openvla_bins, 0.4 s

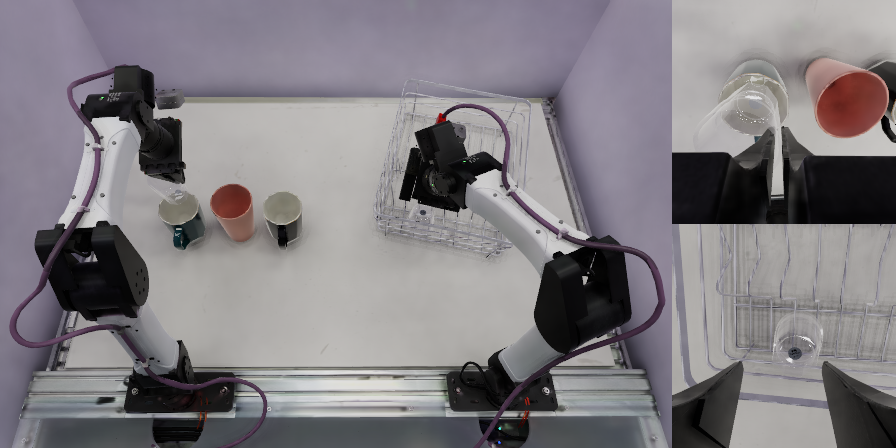R 180 -55 973, 0 -9 100, 98 22 2, 65. L -307 -95 929, 7 12 99, 100 -6 -6, 6. Camera 968, 1 -49 -87

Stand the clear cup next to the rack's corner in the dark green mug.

128 128 128 129 128 128 186 128 128 127 129 128 129 0
